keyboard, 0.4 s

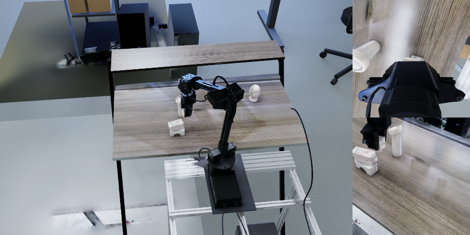R 39 985 1005, 1 100 -1, 34 -1 -94, 28. Camera 1090, 0 71 70, 100 0 0

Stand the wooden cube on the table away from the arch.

> d34 f36 w11 e2 x10
